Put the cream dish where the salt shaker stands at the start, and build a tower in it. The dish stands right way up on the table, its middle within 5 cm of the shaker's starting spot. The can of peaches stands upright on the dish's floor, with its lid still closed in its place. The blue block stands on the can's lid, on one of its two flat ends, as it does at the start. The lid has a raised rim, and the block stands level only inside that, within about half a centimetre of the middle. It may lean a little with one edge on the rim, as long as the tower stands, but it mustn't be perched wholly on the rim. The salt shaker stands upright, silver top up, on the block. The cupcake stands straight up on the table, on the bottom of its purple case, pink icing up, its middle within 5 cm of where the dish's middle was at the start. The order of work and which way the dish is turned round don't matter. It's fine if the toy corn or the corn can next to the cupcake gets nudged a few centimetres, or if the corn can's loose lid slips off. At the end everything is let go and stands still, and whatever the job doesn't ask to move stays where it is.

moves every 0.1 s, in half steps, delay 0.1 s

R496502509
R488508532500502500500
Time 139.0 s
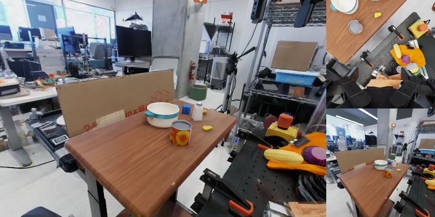C522 R550487338500600496599501512085

R474520569500506500500
R457536614500510500500
R442558658503514499500
R429586698503518499500
R422618728503522499500
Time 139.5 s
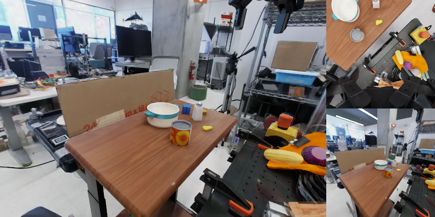C522 R545491351499600496600501508085

R440600683503518499500
R439626694503518499500
R442654702503520499500
R456628660501516498500
R456658671503518499500
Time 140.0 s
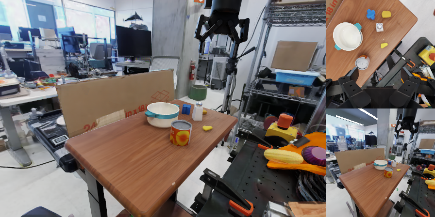C522 R535508381499600498600500499085

R459684670503518499500
R470652633502514501500
R472672634500516500500
R478680626500516500500
R481686618501516498500
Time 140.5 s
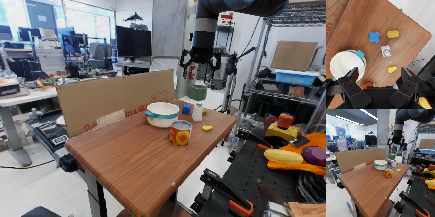C522 R529532404499600499600500490085

R486674601501514498500
R491640575501512498500
R497596547500508500500
R500558526
R501532513
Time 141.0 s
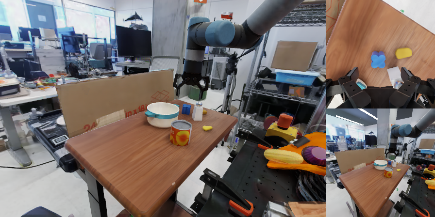C522 R526554418500600500599500484085

R502516505
R503510503
R502506501
hold
hold
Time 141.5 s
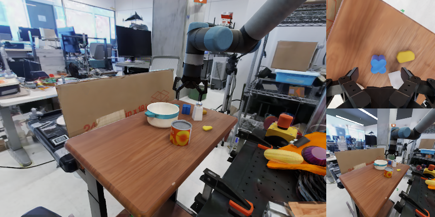C522 R526557419500600500599500483085

hold
hold
hold
R499504502500500500473
R497510503500500500473
R495516507500500500473
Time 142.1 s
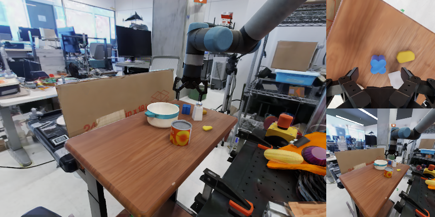C522 R526557419500600500598500483085

R494520508
R495528507500500500488
R496534505
R497528503
R497530501
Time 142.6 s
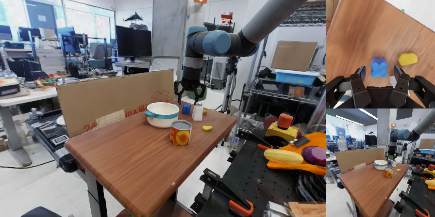C522 R526561420500600499598500483058

R498530499
R498528499
R499524497
R500520496
R500516496
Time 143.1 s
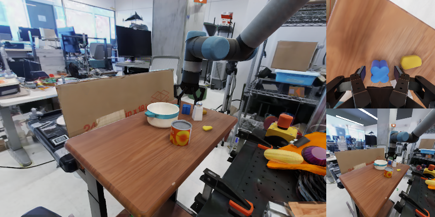C522 R526564421499600500598500482058

R498512495
R498508495500498500460
R500506496500498500460
R500504496500498500460
R500504496
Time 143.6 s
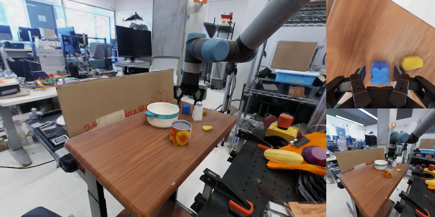C522 R526565421499600500598501483050

R500504496500500500460
R500504496498500499466
R500484496498500499466
R500466496498500499466
R503454503
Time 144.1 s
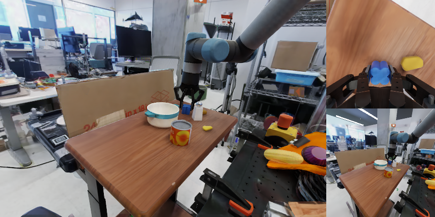C522 R526565421499600500599501483034

R504444515
R504452517
R502464516
R501474512
R500480509
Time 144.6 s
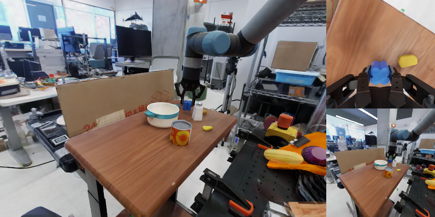C522 R526560421500600499599500483034

R500484509
R501486507
R499488506
R500490504
R499494502
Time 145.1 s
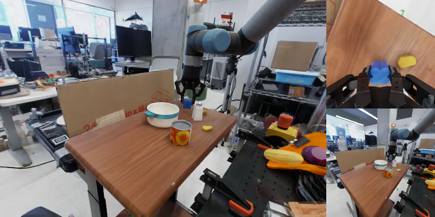C522 R526559422500600499599500483034

hold
hold
hold
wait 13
R508510526
R523522571
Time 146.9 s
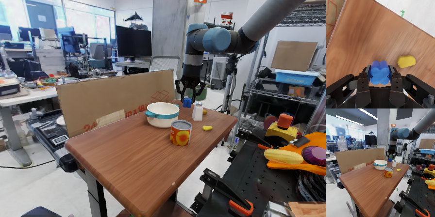C522 R526558423500600500599500483034

R530526596
R528522586
R522514564
R514508539
R508502521
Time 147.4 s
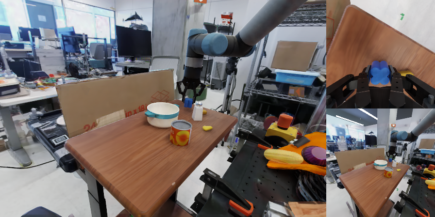C522 R529561432500600499599500483034

R505500513
R503498508
R503498503
hold
hold
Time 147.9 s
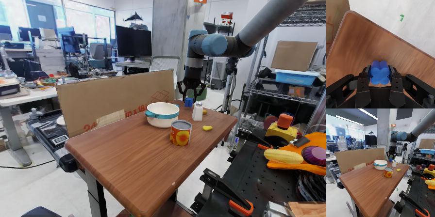C522 R530561435500600499599500483034

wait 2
R499506497
R499512497
R499518497
R499524497
R499522497
R499520497
R499516497
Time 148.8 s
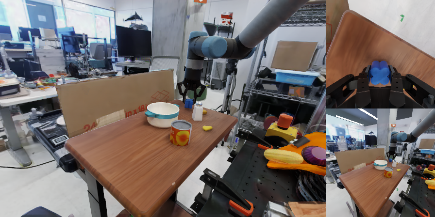C522 R530563435500600500599500483034

R499512497
R499510497500500500516
R499510497500500500516
R499508497500500500516
R499506497500500500516
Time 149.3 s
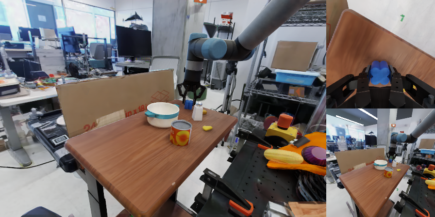C522 R530565435499600500599500483036

R499484497500500500511
R499460497
R498448499
R497438501
R499438497502490501508
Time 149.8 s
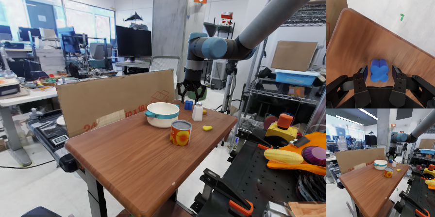C522 R531563434500600499599500483050

R499442493502482501508
R500448489502474501508
R499454487502472501508
R499464488502478501500
R499472493502484501500
